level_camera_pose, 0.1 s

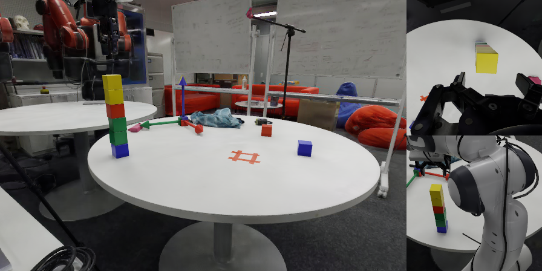R -318 -41 822, 0 100 -1, -64 1 77, 89. Camera 324, 0 28 96, 100 -1 0
R421490455500600499436501577089

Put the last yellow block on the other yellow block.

done
